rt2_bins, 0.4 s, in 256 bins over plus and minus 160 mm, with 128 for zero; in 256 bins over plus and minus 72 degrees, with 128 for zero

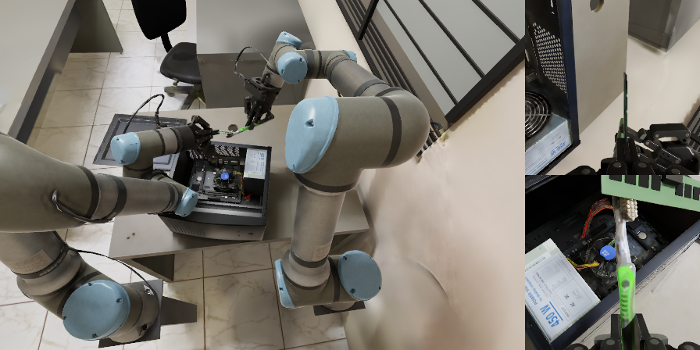R 558 -92 260, -30 43 -85, 78 63 4, 14. L 504 35 299, 54 -69 -48, 65 -2 76, 2. Camera -59 -13 980, 48 -12 -87, -13 -99 6

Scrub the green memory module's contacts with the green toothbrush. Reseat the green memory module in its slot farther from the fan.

0 152 160 107 130 130 127 255 128 128 128 128 128 128 254
